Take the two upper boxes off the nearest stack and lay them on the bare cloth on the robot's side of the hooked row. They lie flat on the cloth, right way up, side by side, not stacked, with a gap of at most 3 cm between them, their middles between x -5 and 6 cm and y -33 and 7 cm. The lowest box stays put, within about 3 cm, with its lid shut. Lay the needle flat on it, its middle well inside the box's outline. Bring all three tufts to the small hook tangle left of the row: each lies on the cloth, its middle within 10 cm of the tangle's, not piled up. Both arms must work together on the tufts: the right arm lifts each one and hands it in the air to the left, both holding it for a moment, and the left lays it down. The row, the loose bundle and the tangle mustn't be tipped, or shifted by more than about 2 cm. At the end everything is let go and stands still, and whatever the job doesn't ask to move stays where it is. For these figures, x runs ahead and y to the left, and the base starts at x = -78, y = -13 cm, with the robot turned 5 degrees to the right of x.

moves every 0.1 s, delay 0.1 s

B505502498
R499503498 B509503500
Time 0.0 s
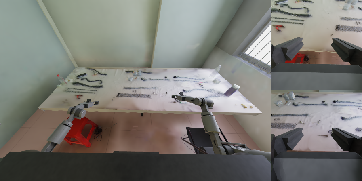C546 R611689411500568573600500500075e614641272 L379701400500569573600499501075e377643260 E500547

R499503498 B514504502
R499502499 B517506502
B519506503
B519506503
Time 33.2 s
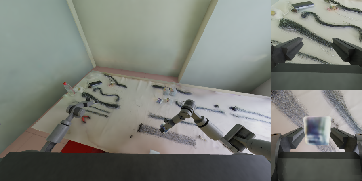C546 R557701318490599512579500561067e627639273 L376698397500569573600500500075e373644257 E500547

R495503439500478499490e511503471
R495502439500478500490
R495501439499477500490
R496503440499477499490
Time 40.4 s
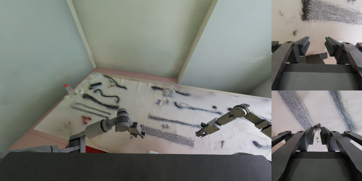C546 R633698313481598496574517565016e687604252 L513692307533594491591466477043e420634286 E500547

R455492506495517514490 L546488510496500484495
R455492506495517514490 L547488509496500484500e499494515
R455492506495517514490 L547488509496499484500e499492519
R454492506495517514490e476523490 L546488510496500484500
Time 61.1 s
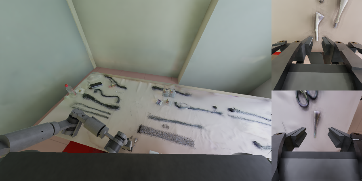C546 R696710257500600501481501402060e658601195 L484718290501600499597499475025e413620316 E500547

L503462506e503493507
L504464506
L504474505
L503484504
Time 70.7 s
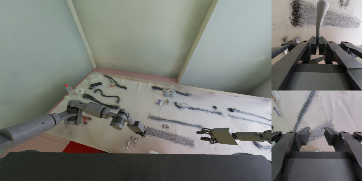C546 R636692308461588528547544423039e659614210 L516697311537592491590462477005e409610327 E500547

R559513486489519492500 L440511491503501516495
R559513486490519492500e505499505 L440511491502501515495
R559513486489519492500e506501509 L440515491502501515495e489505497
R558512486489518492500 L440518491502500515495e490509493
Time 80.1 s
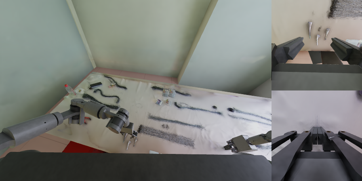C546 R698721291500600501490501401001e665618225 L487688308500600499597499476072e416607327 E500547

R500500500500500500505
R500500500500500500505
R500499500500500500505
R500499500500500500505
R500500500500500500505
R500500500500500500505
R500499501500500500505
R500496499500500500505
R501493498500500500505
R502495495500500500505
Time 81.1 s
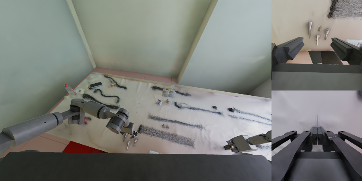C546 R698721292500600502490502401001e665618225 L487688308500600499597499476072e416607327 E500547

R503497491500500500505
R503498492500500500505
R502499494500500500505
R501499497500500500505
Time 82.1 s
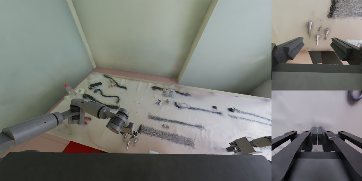C546 R699718288500600502490502401001e665616222 L487688308500600499597499476072e416607327 E500547

R496483508499500500521
R496490510499500500532
R496497510500499500521
R497499505500499500513
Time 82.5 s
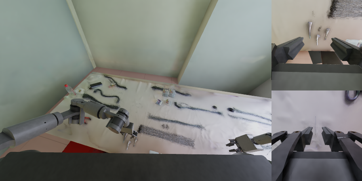C546 R697714291500600501490501401032e667615222 L487688308500600499597499476072e416607327 E500547

hold
hold
hold
R502506501
R503512501
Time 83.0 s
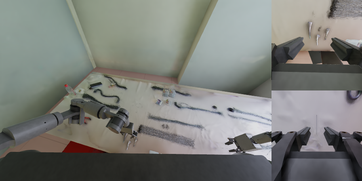C546 R697714291500600501490501400039e667616223 L487688308500600499597499476072e416607327 E500547

R502513501
R502513501
R501511501
R500508501
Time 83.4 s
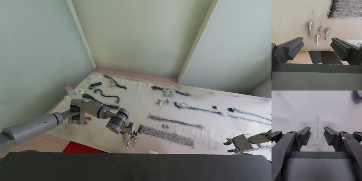C546 R698719292500600500490500400039e666617225 L487688308500600499597499476072e416607327 E500547

R500504500500500500474
R500501500501500500474
R499500500500500500483
hold
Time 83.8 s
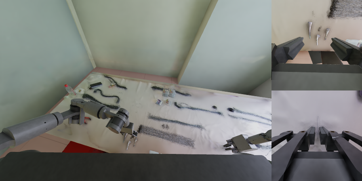C546 R698721292500600501490501400011e666618226 L487688308500600499597499476072e416607327 E500547

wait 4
R500501500
hold
R500501500
hold
hold
R500501500
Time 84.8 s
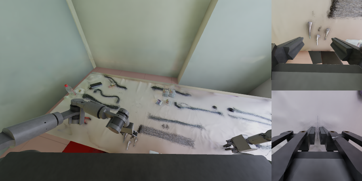C546 R698721292500600501490501400011e666618226 L487688308500600499597499476072e416607327 E500547

R500502500
R500500500
R500500500
R500500500
R500498500
hold
hold
hold
hold
hold
hold
hold
hold
R500501500
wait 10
R500500500501500500494
R500500500501500500494
hold
hold
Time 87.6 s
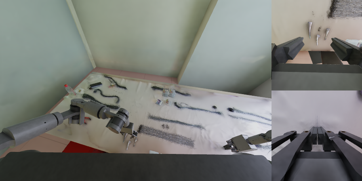C546 R698722292500600501490501400002e665618225 L487688308500600499597499476072e416607327 E500547

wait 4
R500497499
R500493498
R501494495
R503497491
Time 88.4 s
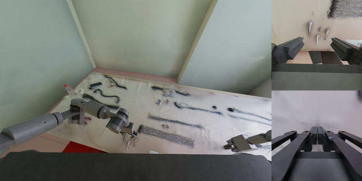C546 R698721292500600502491502400001e665618225 L487688308500600499597499476072e416607327 E500547

R503498492
R502499493
R501499497
hold
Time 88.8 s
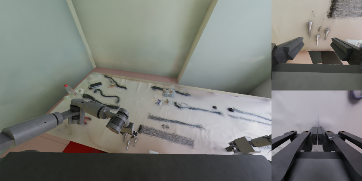C546 R699720288500600501490501400001e665617222 L487688308500600499597499476072e416607327 E500547

hold
hold
R501500496
R503500491
R504500487
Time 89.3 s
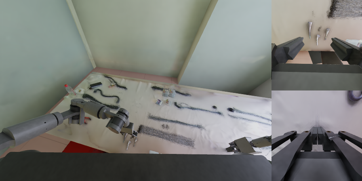C546 R699720287500600501490501400001e665616221 L487688308500600499597499476072e416607327 E500547

R504499486
R504499486
R504500486
R504499485
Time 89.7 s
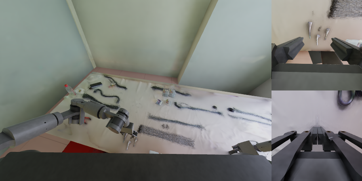C546 R701720282500600501491501400001e665615218 L487688308500600499597499476072e416607327 E500547

R505499485
R505499486
R504498486
R504498485
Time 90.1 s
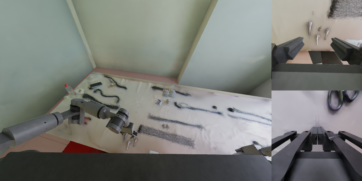C546 R702720276500600502491501400001e664613214 L487688308500600499597499476072e416607327 E500547

R505497486
R505497486
R504497486
R503497489
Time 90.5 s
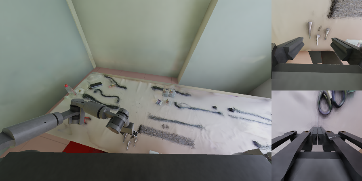C546 R705718270500600501491501400001e664610210 L487688308500600499597499476072e416607327 E500547

R502498492
R501499496
hold
hold
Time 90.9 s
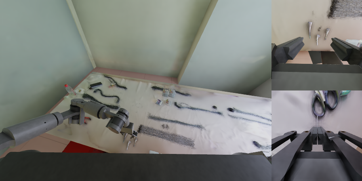C546 R705718267500600501491501400001e663609208 L487688308500600499597499476072e416607327 E500547

hold
R503500499
R506501498
R506502498
R504503499
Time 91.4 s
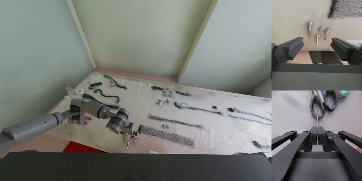C546 R706719266499600501491501400001e663609208 L487688308500600499597499476072e416607327 E500547

R502504499
R501504500
R500502500500500500508
R500501500500500500508
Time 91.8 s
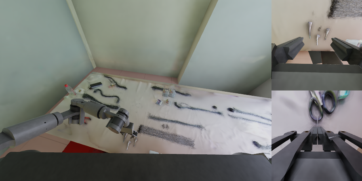C546 R707720265499600501490501400002e663609208 L487688308500600499597499476072e416607327 E500547

R500502500500500500506
R500504500
R500503500500500500492
R500500500500500500492
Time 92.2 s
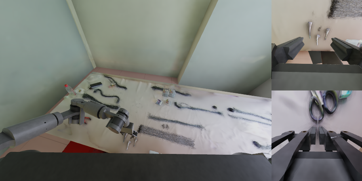C546 R708721265499600501490501400008e663609209 L487688308500600499597499476072e416607327 E500547

hold
hold
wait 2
R500491500
R500482501
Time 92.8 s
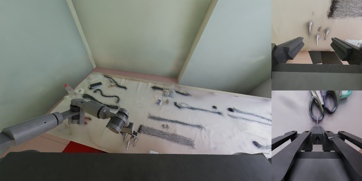C546 R708721265499600501490501401000e663610209 L487688308500600499597499476072e416607327 E500547

R493470507
R487460513500498500500
R475474526500495500500
R464490538501494500500
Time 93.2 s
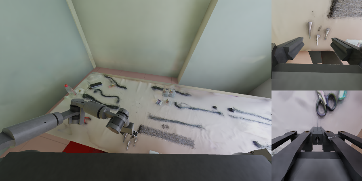C546 R703708270500600502492502400000e665606207 L488688308500600499597499475072e416607328 E500547

R460496544502494500500
R460499543501494500500
R460499543501493500500
R460499544502494500500
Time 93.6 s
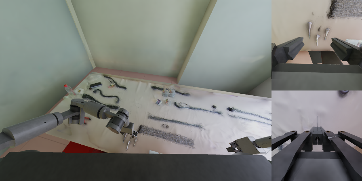C546 R686707288499600503501503400000e665612215 L487688308500600499597499476072e416607327 E500547

R460500544502494500500e490525532
R459499544501494500500e489525536
R459499545501494501500
R460499545502494501500
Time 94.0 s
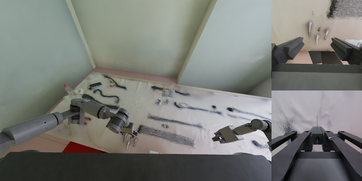C546 R669707307498600505510505401000e662622229 L487688308500600499597499476072e416607327 E500547

R460499545502494500500
R459499545502494500500
R459499545502494500500
R459499544501494500500
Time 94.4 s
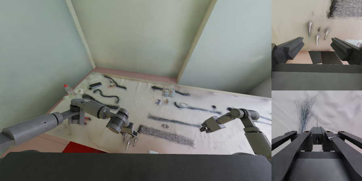C546 R654707324498600507518507402000e658629244 L487688308500600499597499476072e416607327 E500547

R459499544501494501500
R459499545502494501500
R459499545502494500500e469509543
R458498544501494500500e467506543
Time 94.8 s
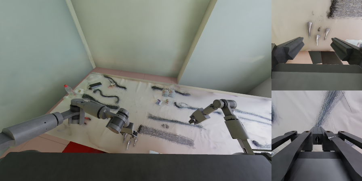C546 R635707345497600509527510404000e648634265 L487688308500600499597499476072e416607327 E500547

R457498544501495501500
R459498545502495500500
R459498545502494500500
R458498544502494501500
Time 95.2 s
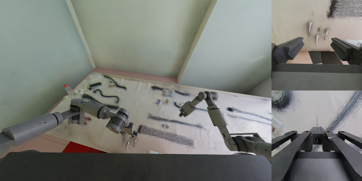C546 R617707364496599509535510407000e635635284 L487688308500600499597499476072e416607327 E500547

R458498544502494501500
R458499544501494500500
R458498544501494500500
R458497545502494500500
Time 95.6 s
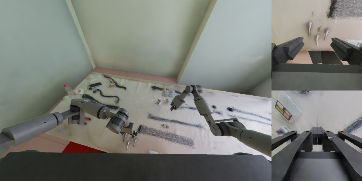C546 R602708380494599510542512410000e624632299 L487688308500600499597499476072e416607327 E500547

R458499545502495500500
R458501544501496501500
R462502540
R466503537501499500500
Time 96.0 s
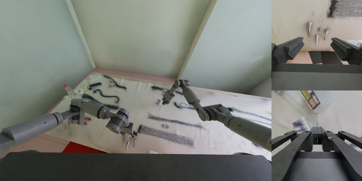C546 R584709399493599512549514414000e610621317 L487688308500600499597499476072e416607327 E500547

R476502527
R484500518
R493500508
R498498502
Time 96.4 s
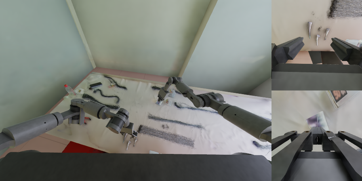C546 R573710412492599513549515414000e600605330 L487688308500600499597499476072e416607327 E500547

hold
hold
hold
R502504500
R505508500500502500500
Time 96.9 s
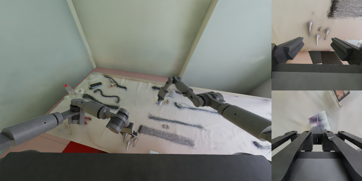C546 R573710412492599513549515414000e599604331 L487688308500600499597499476072e416607327 E500547

R504509500
R503509500
R502507500
R500504501
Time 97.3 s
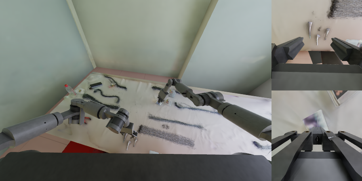C546 R574715411493599512548514414000e599603332 L487688308500600499597499476072e416607327 E500547

R500502500500500500518
R500500500500500500518
R500500500500500500515
hold
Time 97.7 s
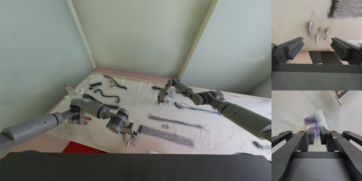C546 R574716411493599512548514414015e599602332 L487688308500600499597499476072e416607327 E500547

hold
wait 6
R500490500500500500506
R500481500500500500506
R495472496500500500531
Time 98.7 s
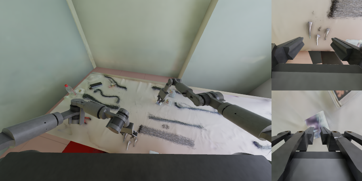C546 R574714412493599513548515414018e599604332 L487688308500600499597499476072e416607327 E500547

R490464494500500500528
R490473492500500500536
R492483494500500500521
R496493496499500500513
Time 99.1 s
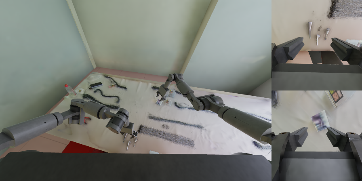C546 R571699411492599514548516414058e600609327 L487688308500600499597499476072e416607327 E500547

R499498499
hold
hold
hold
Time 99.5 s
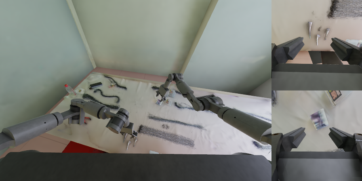C546 R570699410492599513548515414065e600610327 L487688308500600499597499476072e416607327 E500547

hold
hold
hold
hold
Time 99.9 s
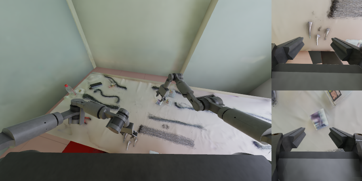C546 R570699410492599513548515414065e600610327 L487688308500600499597499476072e416607327 E500547

hold
hold
hold
hold
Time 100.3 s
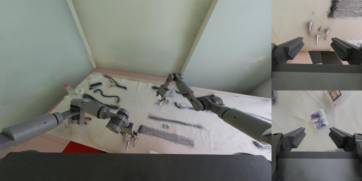C546 R570699410492599513548515414065e600610327 L487688308500600499597499476072e416607327 E500547

hold
hold
hold
hold
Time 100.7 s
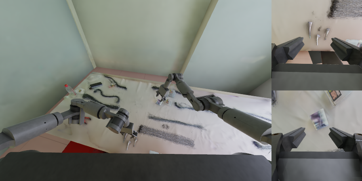C546 R570699410492599513548515414065e600610327 L487688308500600499597499476072e416607327 E500547

done
